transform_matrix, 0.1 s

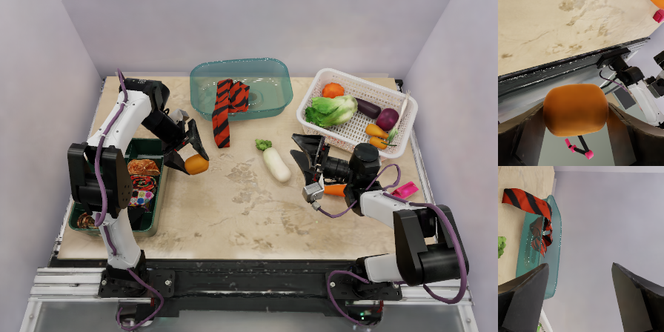R 325 -117 209, 32 95 -7, 5 6 100, 71. L 287 149 187, -20 -59 -78, 37 -78 50, 62. Camera -154 6 977, 48 0 -88, 1 -100 0
right matrix: -0.947 0.048 0.318 0.325 0.321 0.056 0.945 -0.117 0.028 0.997 -0.069 0.209; gripper: 0.071
left matrix: 0.908 0.366 -0.203 0.287 0.183 -0.784 -0.594 0.149 -0.376 0.502 -0.778 0.187; gripper: 0.062

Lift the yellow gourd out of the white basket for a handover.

right matrix: -0.889 0.236 0.392 0.338 0.416 0.062 0.907 -0.139 0.190 0.970 -0.153 0.199
left matrix: 0.948 0.282 -0.147 0.282 0.182 -0.861 -0.476 0.199 -0.261 0.424 -0.867 0.181; gripper: 0.050
